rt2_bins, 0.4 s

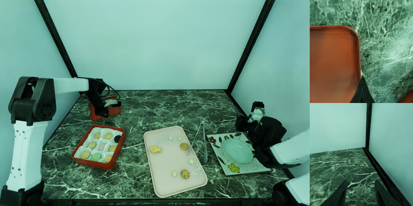R 352 -434 123, 96 -24 -15, -24 -97 -2, 51. L 451 301 16, 6 -15 -99, -91 -42 1, 1. Camera -87 1 580, 76 1 -65, 0 -100 -1

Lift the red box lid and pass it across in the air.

0 122 148 138 151 141 146 121 130 127 177 128 129 128 255
